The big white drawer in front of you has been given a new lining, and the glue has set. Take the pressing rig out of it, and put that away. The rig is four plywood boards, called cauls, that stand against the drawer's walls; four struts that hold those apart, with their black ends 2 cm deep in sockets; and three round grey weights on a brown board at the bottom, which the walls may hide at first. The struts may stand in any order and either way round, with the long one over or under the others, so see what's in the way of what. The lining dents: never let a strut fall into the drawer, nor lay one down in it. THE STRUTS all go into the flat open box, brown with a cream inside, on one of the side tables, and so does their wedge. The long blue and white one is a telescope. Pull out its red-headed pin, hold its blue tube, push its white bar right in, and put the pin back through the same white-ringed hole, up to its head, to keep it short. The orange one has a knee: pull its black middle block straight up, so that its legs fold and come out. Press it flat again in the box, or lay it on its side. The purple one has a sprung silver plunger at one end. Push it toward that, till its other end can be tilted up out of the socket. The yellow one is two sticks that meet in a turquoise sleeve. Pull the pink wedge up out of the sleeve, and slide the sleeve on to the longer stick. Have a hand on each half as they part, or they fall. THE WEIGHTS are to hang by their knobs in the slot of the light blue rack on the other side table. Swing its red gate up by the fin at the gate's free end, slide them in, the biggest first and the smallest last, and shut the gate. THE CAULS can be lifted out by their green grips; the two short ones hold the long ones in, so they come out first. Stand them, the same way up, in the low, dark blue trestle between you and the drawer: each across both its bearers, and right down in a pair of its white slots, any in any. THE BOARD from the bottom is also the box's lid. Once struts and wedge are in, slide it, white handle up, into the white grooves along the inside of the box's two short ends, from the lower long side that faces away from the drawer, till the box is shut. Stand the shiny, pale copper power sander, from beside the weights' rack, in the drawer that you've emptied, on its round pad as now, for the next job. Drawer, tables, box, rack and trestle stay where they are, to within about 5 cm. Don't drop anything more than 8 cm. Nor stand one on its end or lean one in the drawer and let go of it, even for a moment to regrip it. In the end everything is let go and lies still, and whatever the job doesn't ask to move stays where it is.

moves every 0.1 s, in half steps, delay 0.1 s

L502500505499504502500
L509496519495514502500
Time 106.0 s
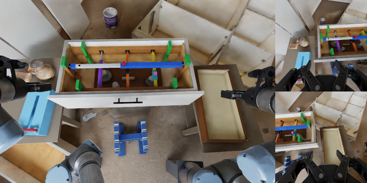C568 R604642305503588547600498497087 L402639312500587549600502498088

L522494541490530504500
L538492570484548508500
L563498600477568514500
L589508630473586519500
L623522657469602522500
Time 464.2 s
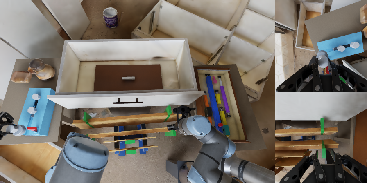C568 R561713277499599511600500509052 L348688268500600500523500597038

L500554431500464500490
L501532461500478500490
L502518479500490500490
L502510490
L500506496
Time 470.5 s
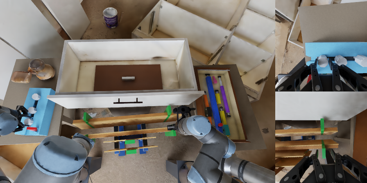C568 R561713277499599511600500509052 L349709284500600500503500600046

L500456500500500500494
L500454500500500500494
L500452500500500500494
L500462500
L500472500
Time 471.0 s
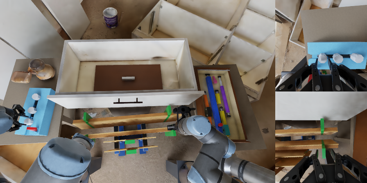C568 R561713277499599511600500509052 L349703284501600500503500600040

L499484502
L499490502
L499494502
hold
hold
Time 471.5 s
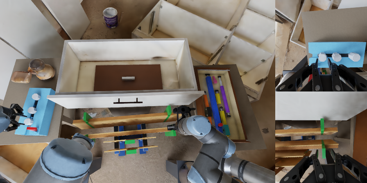C568 R561713277499599511600500509052 L349700284501600500503500600040

hold
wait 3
L519476497494502510500
L558418491481506531500
L595356479473508556500
L602338473474508563500
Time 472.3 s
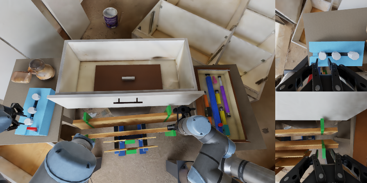C568 R561713277499599511600500509052 L351696284496600497504503600040

L582366475480506553500
L553408481489504537500
L529448488494502519500
L514474493498502510500
L506488496
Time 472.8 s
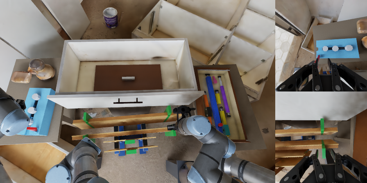C568 R561713277499599511600500509052 L362679281473595488504514599040

L503496499
hold
hold
hold
hold
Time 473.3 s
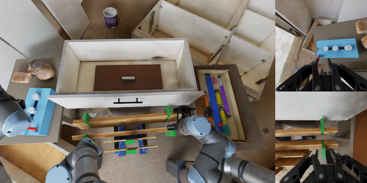C568 R561713277499599511600500509052 L363677281471595488505514599040

hold
L506508496500500506500
L524522490498502525500
L548536479501502550500
L568544466509504577500
L582544454523504592500
L581538445533504594500
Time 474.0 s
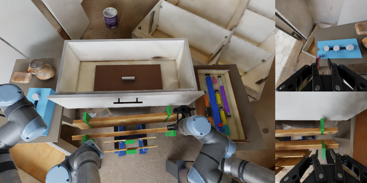C568 R561713277499599511600500509052 L367682279454588488503515599040

L566526450535504577500
L547516461528504553500
L528508475519502532500
L514502486511502515500
L507500494505500509500
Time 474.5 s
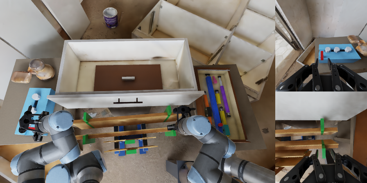C568 R561713277499599511600500509052 L376686273427568500502503600040

L503498497
hold
hold
hold
hold
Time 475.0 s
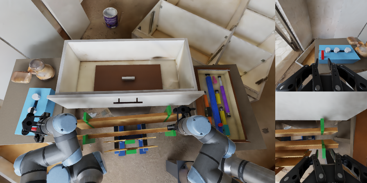C568 R561713277499599511600500509052 L377686272424565501502500600040

hold
hold
L489508500501500498493
L480516501500500500492
L471522501500500500493
L468528500
